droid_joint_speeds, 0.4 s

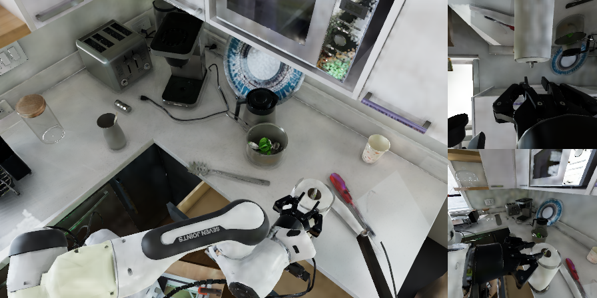R joints -31 -33 -37 -138 69 149 -100, 266 -502 352, 87 -38 -31, 40 92 0, 42. Camera -168 -367 1176, 55 14 -82, 24 -97 0

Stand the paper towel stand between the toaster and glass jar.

[0.43, 0.44, -0.37, 0.24, 0.37, -0.23, -0.38, 0.53]
